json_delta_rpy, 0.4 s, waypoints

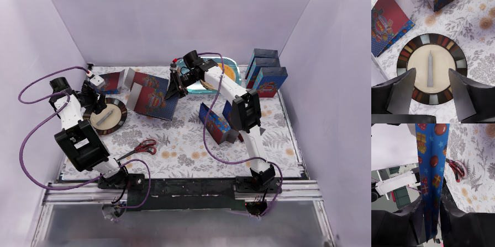R 329 109 201, -28 86 -43, 21 -38 -90, 23. L 323 418 165, 69 -36 -63, -56 -82 -14, 58. Camera -220 27 942, 49 0 -87, 2 -100 1

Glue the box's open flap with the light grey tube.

{"right": {"position": {"x": 7.9, "y": -1.0, "z": -15.4}, "rotation": {"roll": 1.0, "pitch": -13.1, "yaw": 5.3}, "grip": 0.00}, "left": {"position": {"x": 17.3, "y": 25.8, "z": -31.9}, "rotation": {"roll": -5.0, "pitch": 5.7, "yaw": 2.0}}}
